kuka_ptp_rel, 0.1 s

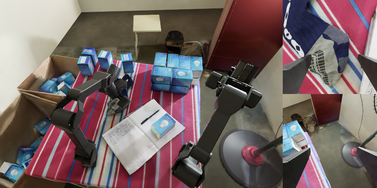R joints -35 56 70 -55 1 1, 225 -393 293, 62 -45 -64, -59 -81 -1, 86. L joints -18 95 64 -47 6 25, 312 112 60, 16 -16 -97, -68 -73 1, 86. Camera -195 -42 857, 57 3 -82, 1 -100 -3

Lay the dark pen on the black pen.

L: PTP_REL {A1 -0.20, A2 -3.82, A3 -4.76, A4 2.75, A5 1.16, A6 0.71}
